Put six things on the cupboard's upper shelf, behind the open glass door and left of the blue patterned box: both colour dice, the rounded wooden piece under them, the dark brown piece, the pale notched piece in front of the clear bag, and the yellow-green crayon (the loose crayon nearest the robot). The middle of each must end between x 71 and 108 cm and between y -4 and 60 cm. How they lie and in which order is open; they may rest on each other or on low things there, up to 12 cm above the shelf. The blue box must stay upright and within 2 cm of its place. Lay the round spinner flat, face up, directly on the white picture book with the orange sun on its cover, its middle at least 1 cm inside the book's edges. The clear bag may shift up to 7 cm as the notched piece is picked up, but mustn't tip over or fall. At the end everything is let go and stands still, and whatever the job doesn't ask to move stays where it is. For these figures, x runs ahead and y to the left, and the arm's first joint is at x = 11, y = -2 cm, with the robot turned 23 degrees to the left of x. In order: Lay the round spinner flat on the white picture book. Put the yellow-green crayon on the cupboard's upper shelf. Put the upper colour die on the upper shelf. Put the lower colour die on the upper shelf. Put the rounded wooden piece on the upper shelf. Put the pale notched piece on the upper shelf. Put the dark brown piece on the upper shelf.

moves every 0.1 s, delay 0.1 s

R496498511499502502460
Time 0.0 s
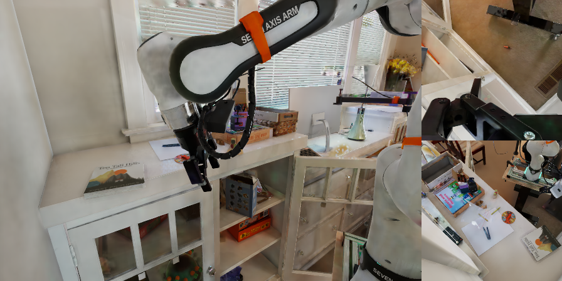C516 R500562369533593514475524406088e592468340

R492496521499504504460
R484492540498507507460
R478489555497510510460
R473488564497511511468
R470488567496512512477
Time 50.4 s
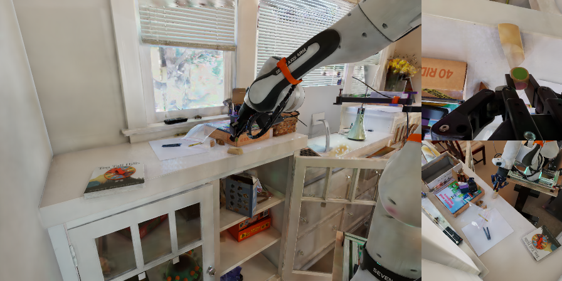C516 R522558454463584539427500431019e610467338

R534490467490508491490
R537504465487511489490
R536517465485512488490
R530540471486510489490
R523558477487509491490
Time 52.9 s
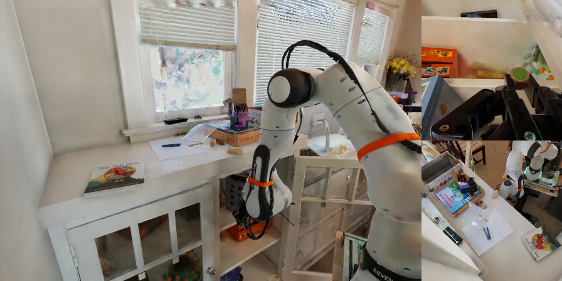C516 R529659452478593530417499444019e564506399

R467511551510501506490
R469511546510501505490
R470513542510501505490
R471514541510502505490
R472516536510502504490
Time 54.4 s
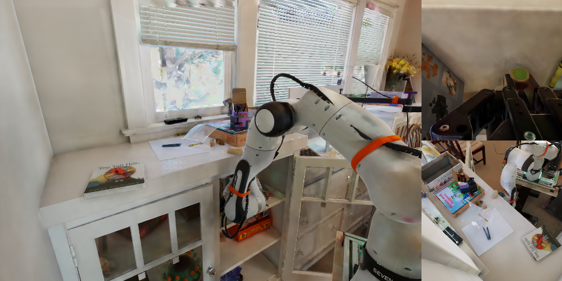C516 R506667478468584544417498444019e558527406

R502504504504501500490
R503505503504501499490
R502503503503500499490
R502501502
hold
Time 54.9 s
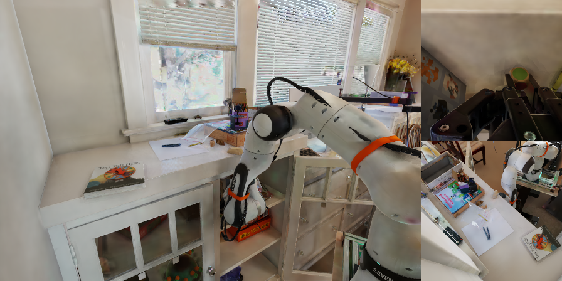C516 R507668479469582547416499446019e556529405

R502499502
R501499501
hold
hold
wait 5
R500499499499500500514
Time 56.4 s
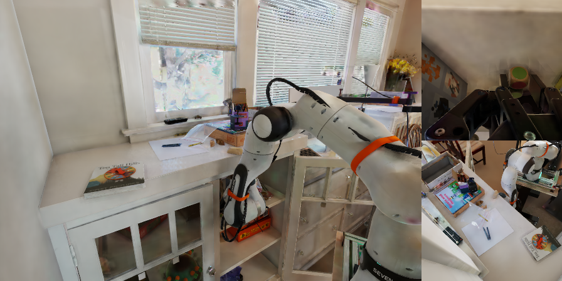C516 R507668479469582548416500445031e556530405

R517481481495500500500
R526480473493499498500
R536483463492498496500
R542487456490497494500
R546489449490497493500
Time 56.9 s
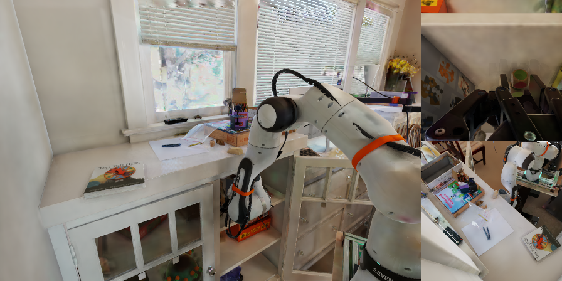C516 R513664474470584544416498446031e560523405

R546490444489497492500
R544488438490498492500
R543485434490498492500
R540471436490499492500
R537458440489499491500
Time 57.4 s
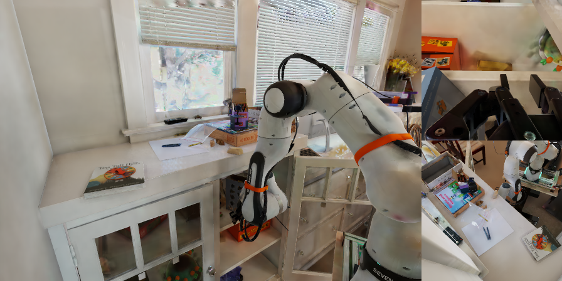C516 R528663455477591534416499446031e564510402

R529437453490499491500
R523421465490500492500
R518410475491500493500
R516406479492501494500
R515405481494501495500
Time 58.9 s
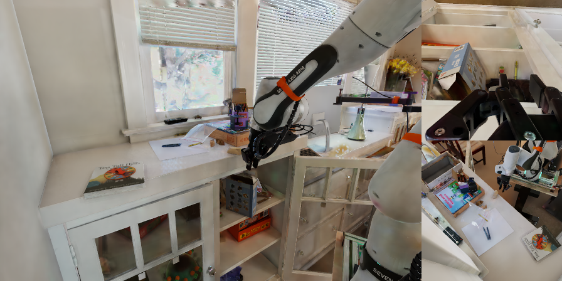C516 R539581438487597519417500444031e605467337

R491427511509489507511
R487447516510485509509
R483465518510482510500
R480482521510481512500
R477492525511480513500
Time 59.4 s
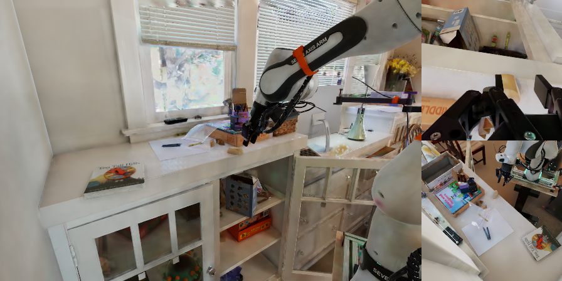C516 R535560441476593527426501433042e615469327

R477499527511480514500
R477503527511480514500
R480504525509483512500
R483503523508486510500
R488501518506492507500
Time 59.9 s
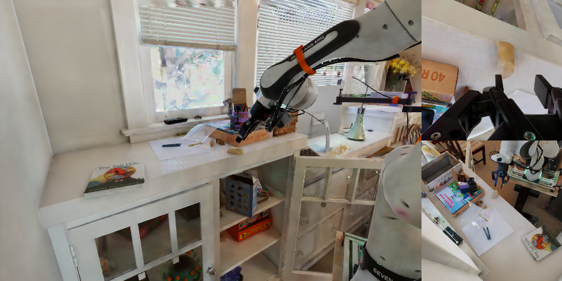C516 R527558448451583528448498414042e620469337

R492498515504496504500
R495497513503499502500
R496496512
R497497512
R498497512
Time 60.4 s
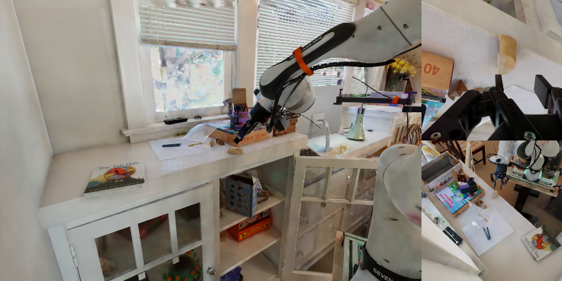C516 R525559449446580527454499411042e622469342

R498498510
R499499508
R499500504
R500500502
hold
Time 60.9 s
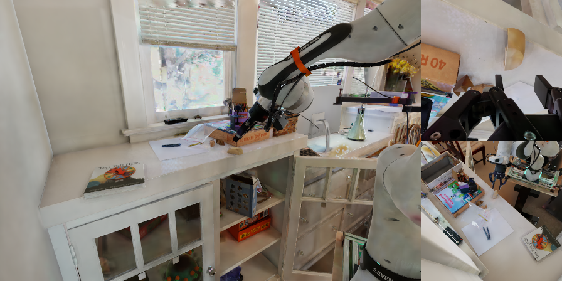C516 R525558452446579529453500412042e621469343

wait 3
R499506500499499499500
R498512500499498497500
R496520501498498496500
R494525503497498494500
R492527505497499494500
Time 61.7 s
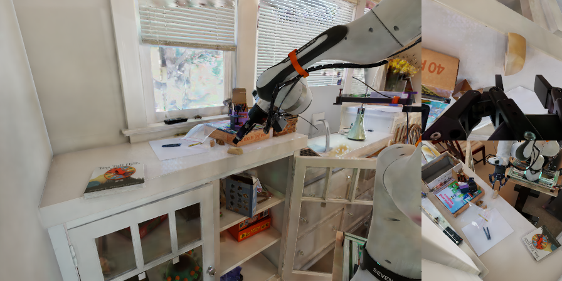C516 R524561452447580527454500411042e619469345

R492527506497500494500
R492523506497500494500
R494520506497500495500
R495514505498500496500
R496511503498500497500
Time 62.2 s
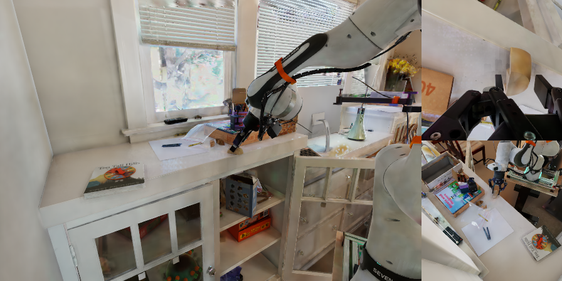C516 R522570454453585524455500411042e611468350

R498507502
R499504501
R500502500499500500460
R500500499499500500460
R500500498499500500461
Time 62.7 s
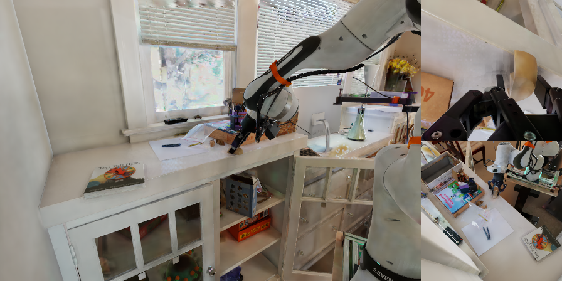C516 R521572455454586524455501411035e608468351

R500499498499500500471
R500500498499500500476
R500499498499500500477
R504491496499500500477
R508482494
R512475492
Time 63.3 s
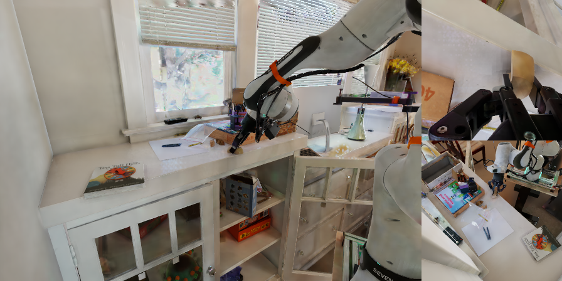C516 R521571455454585524455501411024e608468351

R516469489
R515474489
R512483490
R508492491
R507498491
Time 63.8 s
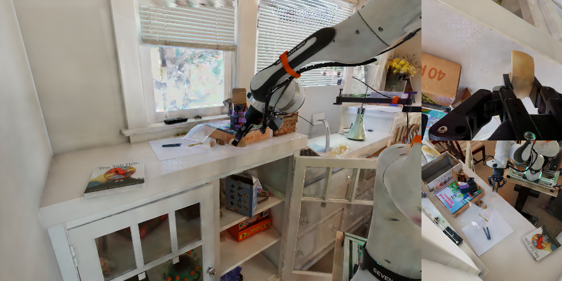C516 R524563454453585524455500411024e614468347

R506501491
R506501492
R506500493
R504499495
R503498496
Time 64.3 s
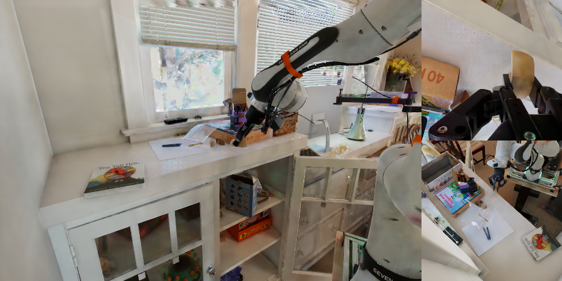C516 R525564453454586524455500411024e615468346

R501499498
hold
hold
hold
hold
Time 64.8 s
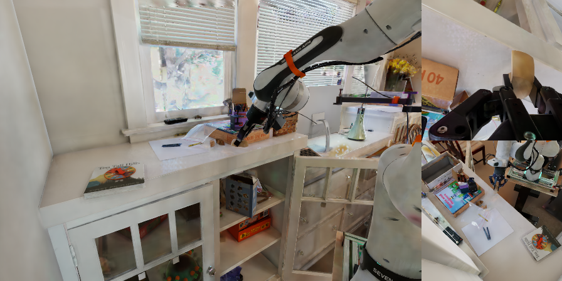C516 R526563452454586523454500411024e616468344

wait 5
R508494496500501499490
R516488491499503498490
R521486485498509496490
R523485480496514494490
R521488477495519493490
R519491476494521492490
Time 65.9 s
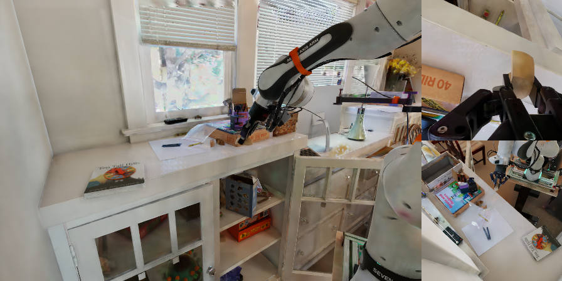C516 R530560449461589525447500416024e617468339

R519497476493523491490
R519502477493524491490
R518517479492523491490
R517531481492522492490
R514551485492517493490
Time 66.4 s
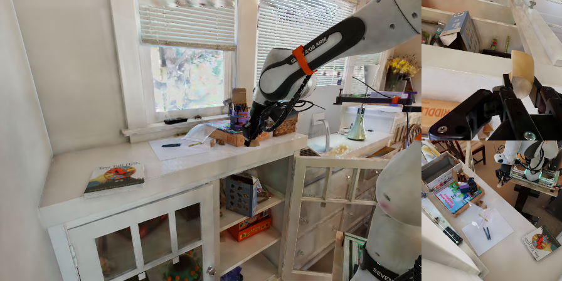C516 R536562441479595524425501434024e615468331

R511566490493513494490
R506577496495508495490
R501581502497505497490
R498583505498502498490
R496583506
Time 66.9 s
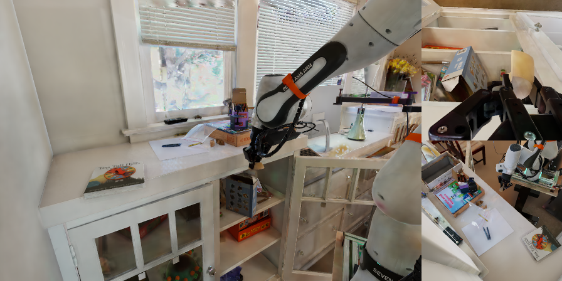C516 R540586436490598518417501445024e606467338

R496583508
R495583508
R494583510502501501490
R493583511503501502490
R492584513504500504490
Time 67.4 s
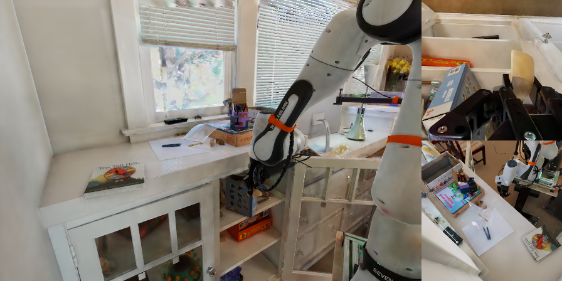C516 R540615436491598517417501445024e590471360

R492584515506500505490
R491585519507501506490
R489585521507501507490
R484578532507503509490
R480570542507504512490
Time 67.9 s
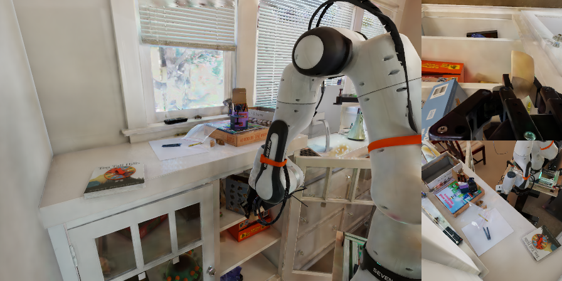C516 R538641438486597522417500445024e574484382

R473549553507506514490
R469531560506508515490
R465514562505508516490
R461502560505508516490e519533532
R460498552505506515490
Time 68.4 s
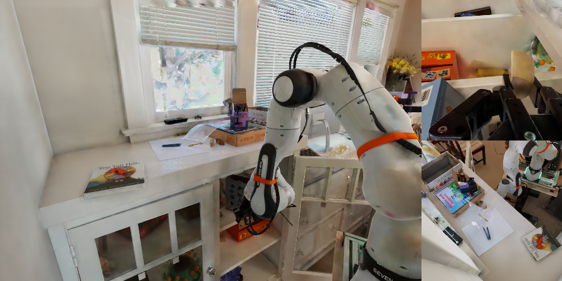C516 R529659455473592529413490451024e570506403

R460499543506505513490
R459502534506503512490
R457504529506502512490
R456506526506501511490
R457506527506501511490
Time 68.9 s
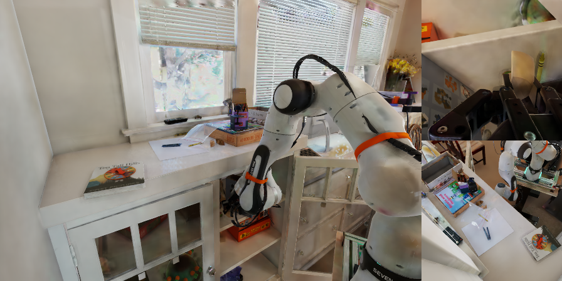C516 R516657467462586534413480455024e573513409

R465510522506499508490
R472515517505497505490
R482520511504495501490
R487522506504494498490
R491521503504493497490
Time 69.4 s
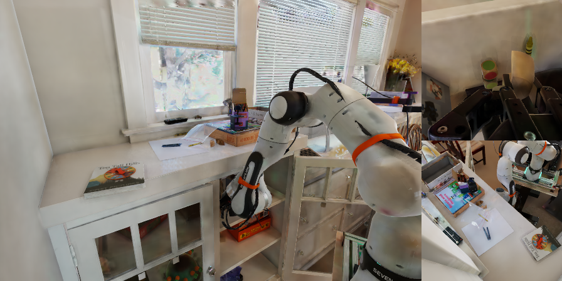C516 R503661472455582536416475452024e571523412

R493519501504493496490e492517502
R496515502503494496490
R498513503503495496490
R499510503502496497490
R499508503502497497490
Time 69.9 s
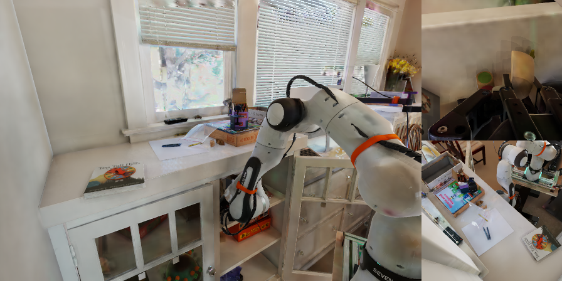C516 R501666472455582535418478446024e570528413

R500506503502498498490
R500505502501498498490
R500504502
R500504502
R500503502
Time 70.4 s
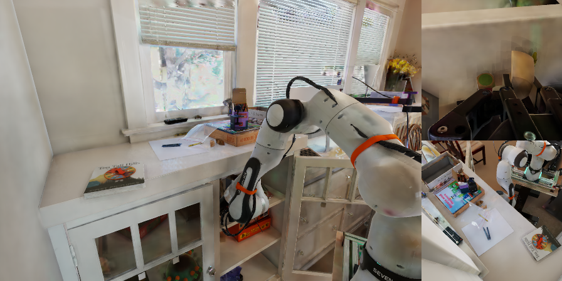C516 R501667472455582535419479445024e570529413

R500502502
R500502501
hold
hold
hold
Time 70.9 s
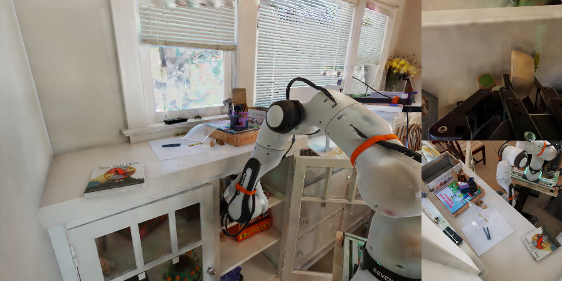C516 R501668473455582535420480443024e569530413

hold
hold
hold
hold
R501499500500500500514
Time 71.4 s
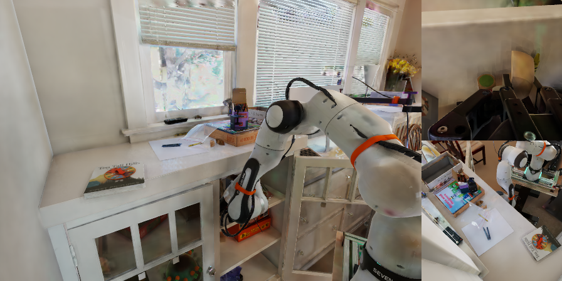C516 R501668473456582535420480444024e569530413

R501499500500500500508
R501499500500500500508
R501498500
R500493502499504502500
R500489504498508505500
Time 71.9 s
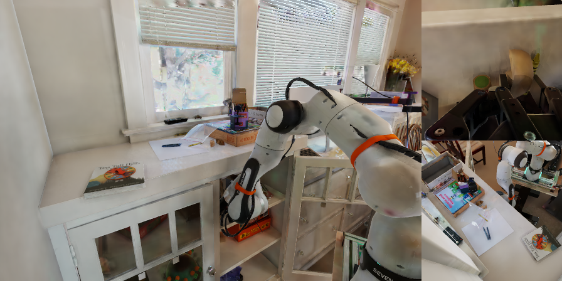C516 R501668473456582535419480444032e569530413

R499482505497511508500
R499477506496514510500
R511476501497511506500
R523478494497508502500
R535481484497505498500
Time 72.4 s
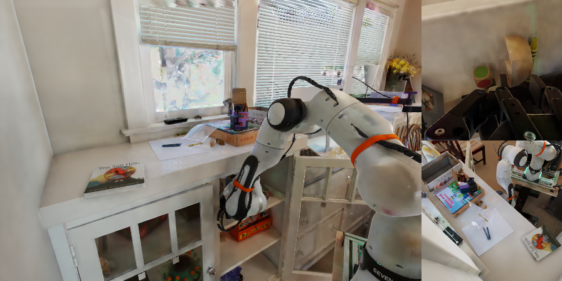C516 R501664475455581537415475454032e571528413

R542482478497503495500
R548483476497501492500
R550483475497500491500
R549484472497499490500
R548486468496498489500
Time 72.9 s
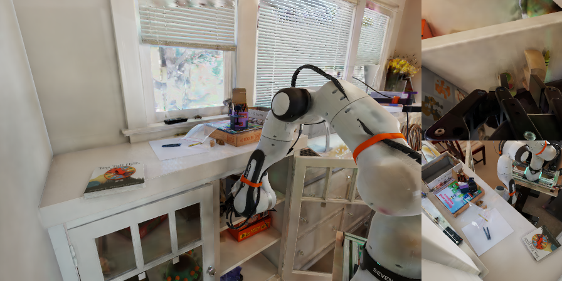C516 R514662470462585536413479456032e573519411

R547490457496495487500
R546492448496493486500
R543487439496492485500
R541481433496491485500
R534459441496492486500
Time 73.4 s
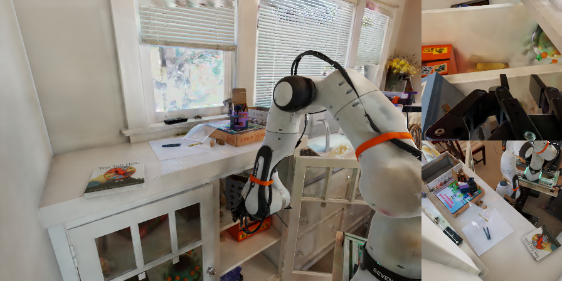C516 R527662458471591530413489452032e572510407

R530439450495494487500
R523420464494496489500
R520408474494498490500
R518403479494500492500
R517403480495500493500
